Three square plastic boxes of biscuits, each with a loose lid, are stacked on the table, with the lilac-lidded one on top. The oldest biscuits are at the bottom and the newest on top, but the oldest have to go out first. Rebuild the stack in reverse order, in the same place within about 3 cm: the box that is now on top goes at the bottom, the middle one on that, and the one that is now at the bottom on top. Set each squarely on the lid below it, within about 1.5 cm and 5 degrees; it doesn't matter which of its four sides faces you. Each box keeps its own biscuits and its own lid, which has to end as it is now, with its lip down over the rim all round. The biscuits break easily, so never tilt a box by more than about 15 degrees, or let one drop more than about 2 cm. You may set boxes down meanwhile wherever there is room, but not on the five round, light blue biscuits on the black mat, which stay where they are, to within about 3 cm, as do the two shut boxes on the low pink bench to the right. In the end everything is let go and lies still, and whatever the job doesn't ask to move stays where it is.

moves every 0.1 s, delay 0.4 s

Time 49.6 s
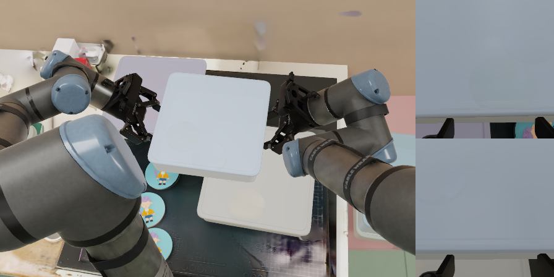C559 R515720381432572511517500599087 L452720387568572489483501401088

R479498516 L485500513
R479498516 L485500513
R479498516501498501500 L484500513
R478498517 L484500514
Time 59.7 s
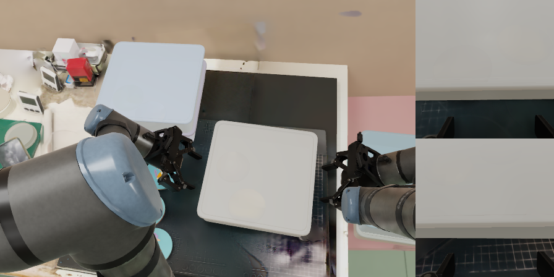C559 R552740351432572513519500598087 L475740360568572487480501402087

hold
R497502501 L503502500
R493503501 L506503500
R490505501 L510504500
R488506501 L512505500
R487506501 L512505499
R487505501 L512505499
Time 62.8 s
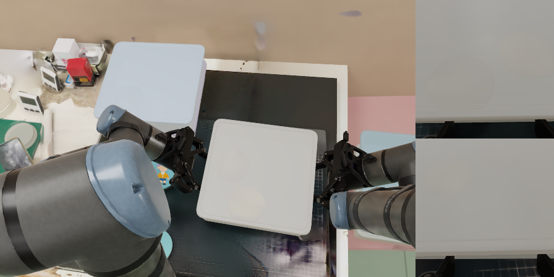C559 R545740352432572513519500598087 L482739359567573487480501402087

R498498501 L502498500
R498498501 L502498500
R498498501 L502498500
R498498501 L502499500
R498475501 L502476500
R498452501 L502453500
R496430502 L500431501
R494415503 L499417503
R494430503 L499432502
R490435506 L495436505
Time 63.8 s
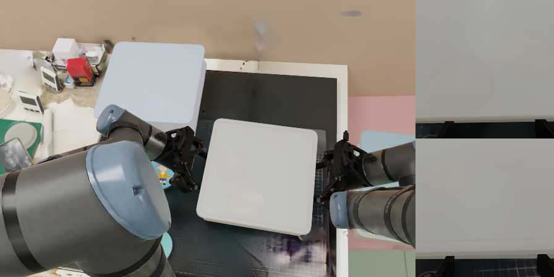C559 R545737352432572513519500598087 L482737359567573487480501402087

R486440509 L492441507
R482447513 L487448511
R478452517 L483454515
R477464518 L481466516
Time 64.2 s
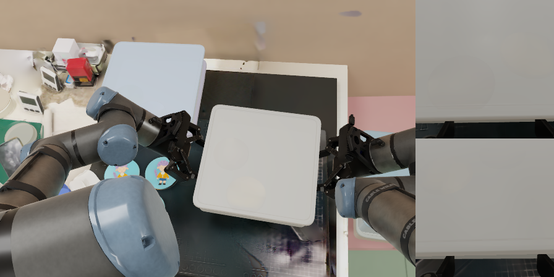C559 R545720352432572513519500598087 L482720360567573487480501402087

R477473518 L481475516
R478481518 L482483515
R481486516 L484489513
R481491516 L484493513
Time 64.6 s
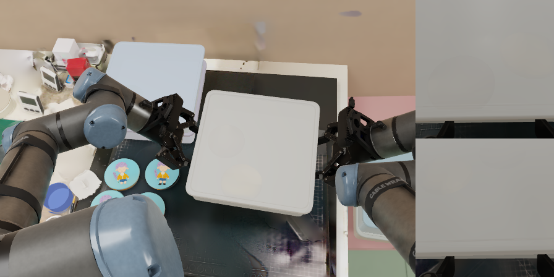C559 R541709356432572513519500598087 L478708364567573487480501402087

R481494516 L484496513
R481496517 L483498514499499499500
R480497517500499500500 L482499514
R480497518 L482499514
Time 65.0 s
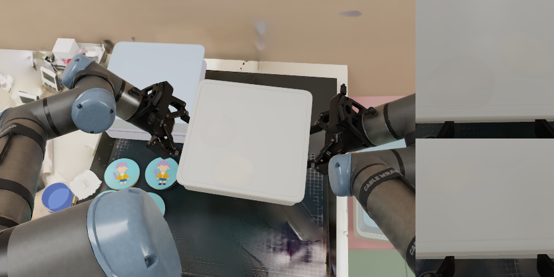C559 R537705360432572513519500598087 L474704367568573487481501402087

R480498518 L482499515
R479498518 L482499515
R480498517 L483499514
R480498517 L484500514
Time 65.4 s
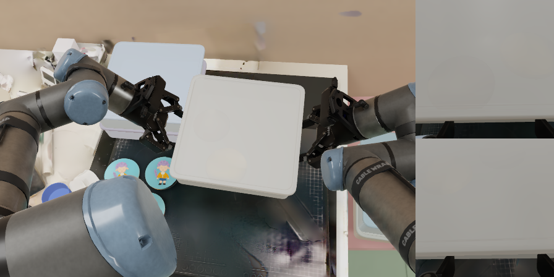C559 R533704364432572513519500598087 L469704371568572487481501402088

R480498517501499501500 L484500514
R480498517 L483500514
R479498517 L483500514
R479498517 L483500514
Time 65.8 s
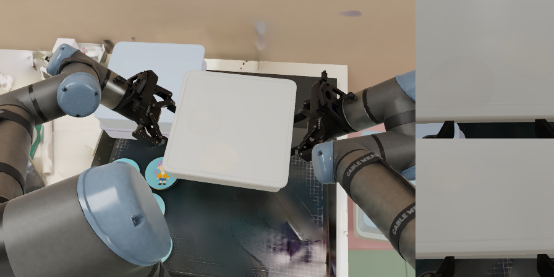C559 R528704368432573512518500598087 L465703375568572488482501402088

R479498518 L483500515
R479498518 L483500515500499500500
R480497517500499500500 L484499514
R480497517 L484499514
